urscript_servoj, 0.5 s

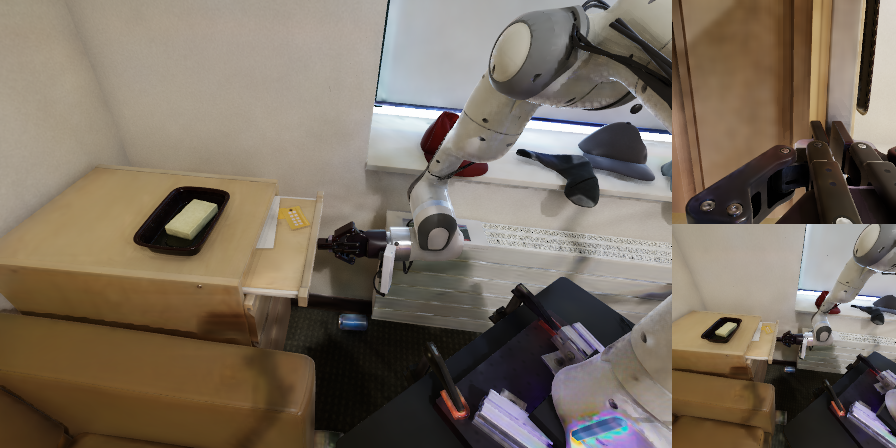R joints -25 74 8 -100 101 103 -86, 584 84 -57, 56 82 -9, 7 5 100, 12. Camera 76 408 525, 62 -44 -65, -54 -84 6
servoj([-0.4282, 1.2938, 0.1324, -1.7492, 1.7650, 1.7970, -1.5015])
rq_move(220)

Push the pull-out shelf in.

servoj([-0.3589, 1.3830, 0.2304, -1.6097, 1.8646, 1.8343, -1.5180])
